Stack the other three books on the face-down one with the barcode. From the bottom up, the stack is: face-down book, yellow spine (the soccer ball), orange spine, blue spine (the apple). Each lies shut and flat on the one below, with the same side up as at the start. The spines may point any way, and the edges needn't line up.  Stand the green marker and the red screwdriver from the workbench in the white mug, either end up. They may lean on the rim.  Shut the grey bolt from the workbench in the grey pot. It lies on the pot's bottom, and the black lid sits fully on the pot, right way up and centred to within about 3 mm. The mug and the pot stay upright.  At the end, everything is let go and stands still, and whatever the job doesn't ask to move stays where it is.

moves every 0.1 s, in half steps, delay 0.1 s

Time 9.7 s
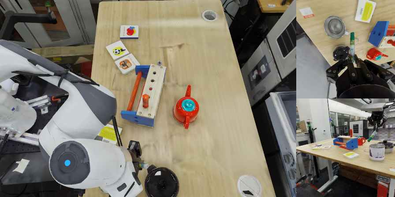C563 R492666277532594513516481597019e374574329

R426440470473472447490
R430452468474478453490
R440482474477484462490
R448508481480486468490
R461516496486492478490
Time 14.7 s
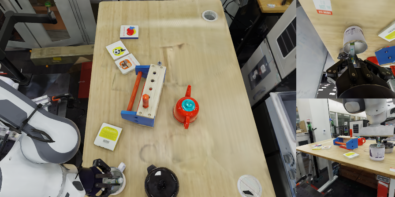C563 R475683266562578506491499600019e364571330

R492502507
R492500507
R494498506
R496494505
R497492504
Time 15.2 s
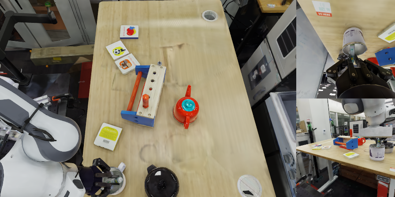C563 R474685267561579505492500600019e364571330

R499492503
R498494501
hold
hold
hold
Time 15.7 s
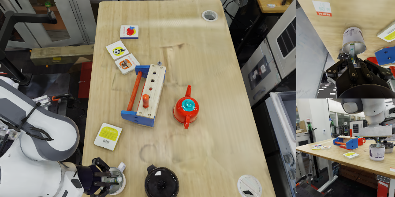C563 R473684267562578505492500600019e363571330

hold
hold
R502500499500500500518
R502500499500500500518
R502500499500500500518
R502500499500500500510
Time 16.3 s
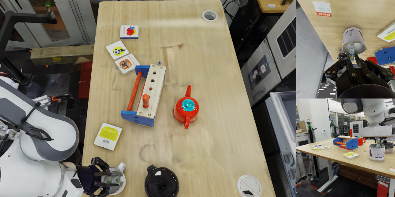C563 R473684267562578505492500600032e363571330

hold
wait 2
R496482500
R488466500
R481436503
R472412511502502504500
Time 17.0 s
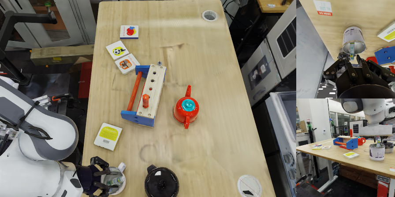C563 R473682267562578505491501600037e361570331

R482400551503504510516
R494398588503506514516
R514412634505506522513
R528428658504508528500
R536448665503510535500
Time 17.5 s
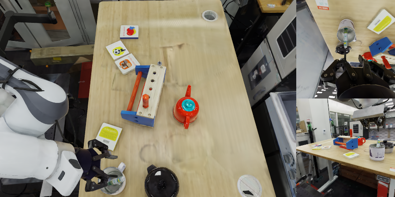C563 R476664279557582504492501600053e349568335

R540462659502512540500
R543472648502514540500
R550474637500516541500
R553480621499516539500
R558486609498514538500
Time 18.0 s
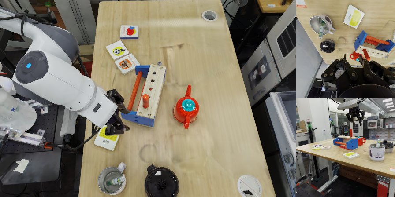C563 R484654313540592503495499600053e347568342

R560498592498514533500
R562504583498512529500
R557516569497512524500
R551522559498510522500
R536522533498508517500
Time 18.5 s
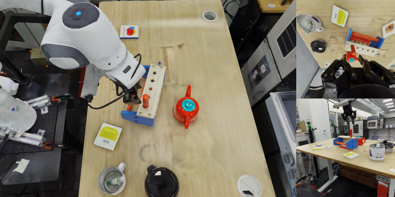C563 R493652333527596501499499600053e356569343

R523518512498508513500
R513512495499508510500
R506508490499506510500
R501506490498506508500
R501506490498506508500
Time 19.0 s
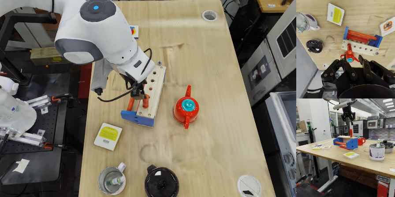C563 R496654337524597501500499600053e362570342

R503508489497506506500
R503508494498504505500
R504506495
hold
hold
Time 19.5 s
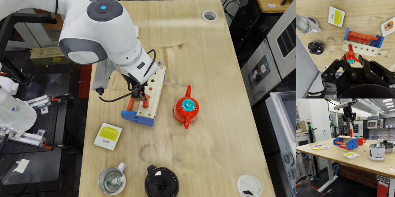C563 R496655336521598499503500600053e364570341

hold
R496496500
R496498500
R496498500
R496498500
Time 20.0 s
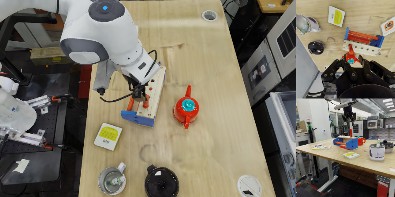C563 R497655336520598499503500600053e365570341

R496498500
R496498500
R496498500
R496498500
R496498500
R496500500
R496500500
R496502500
R497504499
R497504499
hold
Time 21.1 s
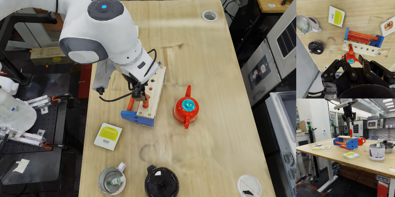C563 R497654336520598499503500600053e364570341

hold
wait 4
R503514501
R503530501
R504546500
R511558499
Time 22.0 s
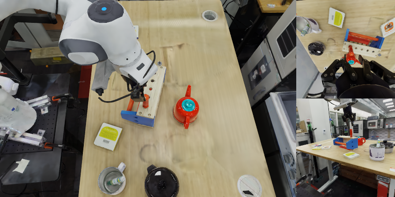C563 R495656336519598499503500600053e364570341

R515562498
R520562498
R522552499
R522542499
R521528500
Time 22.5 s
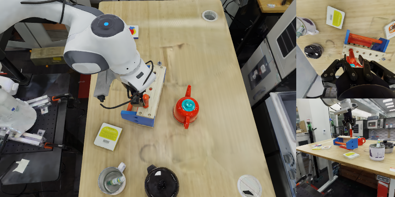C563 R495665336519598499503500600053e366571341

R519516501
R519510501
R519506501
R519506501
R519506501
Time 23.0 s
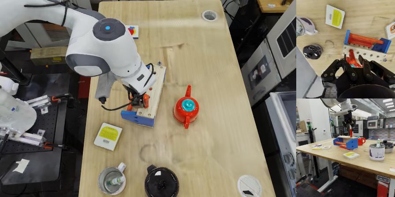C563 R495667336519598499503500600053e367571341

R517508502
R513506502
R509504504
R506500503
R505496504
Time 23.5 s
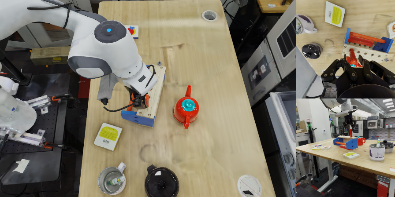C563 R497669335520598499503500600053e368571340

R504494503
R504496503
hold
hold
hold
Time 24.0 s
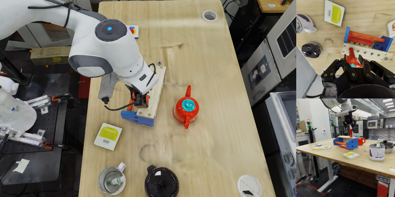C563 R498668336521598499503500600053e369571340

R496502497
R496500497
R496500497
R496498497
R496498497
R497498499
R496498500
R496500502
R496500502
hold
R497498499500498500460
R497498499500500500460
R497498499500500500460
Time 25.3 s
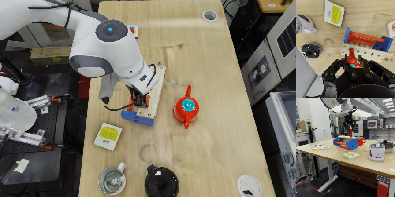C563 R498668336520598499503500600050e369571340

R497498499500498500460
R498498501500498500469
R498498501500498500476
R498498501500498500476
R498498501500498500476
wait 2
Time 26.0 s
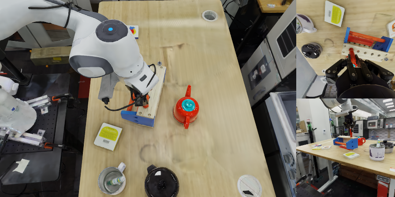C563 R497668336520598499503500600024e369571340

R497482499
R497464499
R498434501
R500410500
R493398488
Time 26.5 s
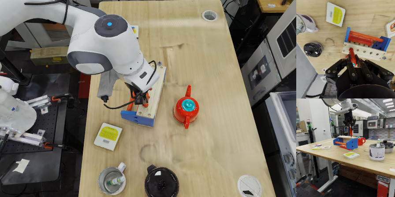C563 R497665336520598499502500600024e368571341

R486394475503502496490
R463416438504502495490
R442438404508500493490
R425464372509500491490
R413484356510500490490
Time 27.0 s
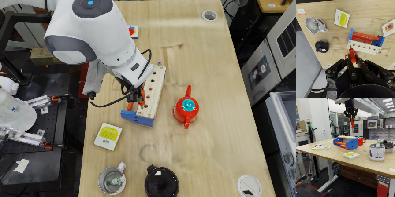C563 R494646328522598499503501600024e360569341

R404502352509502488490
R403510357509502488490
R407516361508500486490
R413518363507500484490
R421522370506502483490
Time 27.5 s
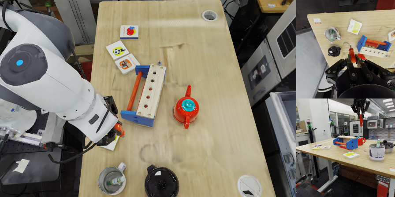C563 R476643296526596504502495600024e348568340

R429524375505502484490
R441526389503502485490
R449528400501502486490
R463532417499502487490
R472536429500504488490
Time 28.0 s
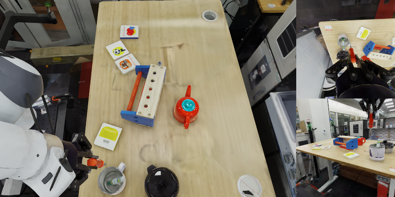C563 R462646276530595508501491600024e344568338

R487530452499504489490
R500522470498504492490
R508516482496504493490
R514512488497504495490
R514512488497504495490
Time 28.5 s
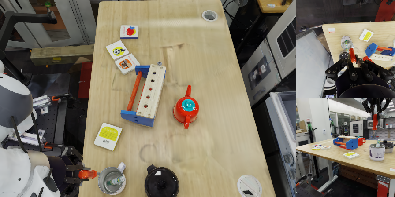C563 R457649268533594510501489599024e343568337

R514512488497504495490
R512512489497504495490
R507508492
R503504494
hold
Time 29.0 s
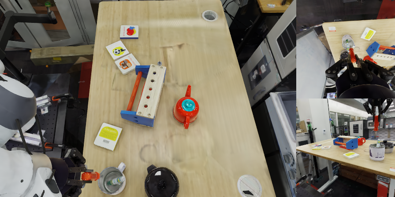C563 R459651267535593508502491600024e344568336

hold
hold
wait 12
R500516504
R502534508
R506560511
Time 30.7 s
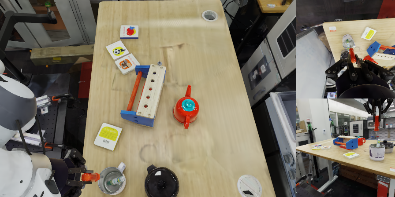C563 R459651266536593508502491600024e344568337

R509582513
R514602513
R516610512
R517612511
R519610510
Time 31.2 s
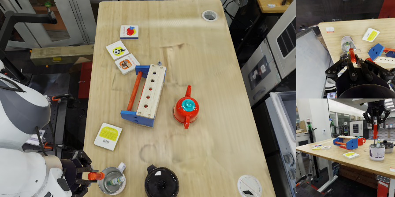C563 R460664268536593508502490600024e348568335

R518598508
R516586507
R512566505
R509550504
R506532503
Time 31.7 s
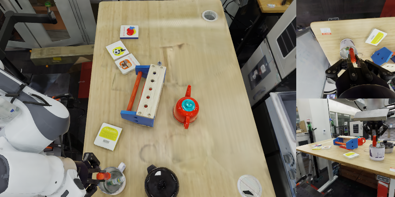C563 R462679270536593508502490599024e355569332

R504520503
R502514504
R501512502
R501510502
R500508500
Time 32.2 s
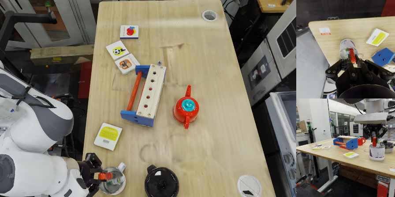C563 R463681270536593508502491600024e357569332

R499506498
hold
hold
hold
hold
